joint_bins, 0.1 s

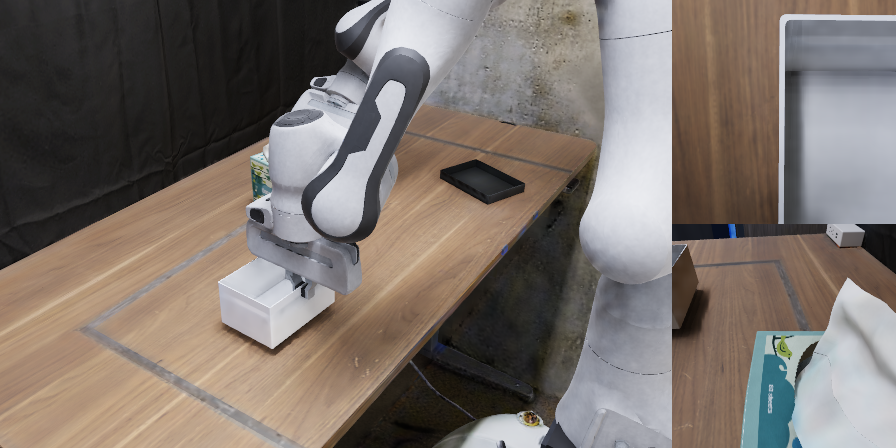R joints -6 42 19 -96 54 139 -69, 687 -37 146, 13 73 -67, 98 -18 0, 0. L joints -14 18 18 -142 -15 158 -24, 466 308 85, 0 0 -100, 100 -6 0, 2. Camera -66 1006 701, 49 -72 -50, -83 -56 0

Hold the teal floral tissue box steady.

128 128 128 128 128 128 128 0 129 129 128 129 127 128 129 0
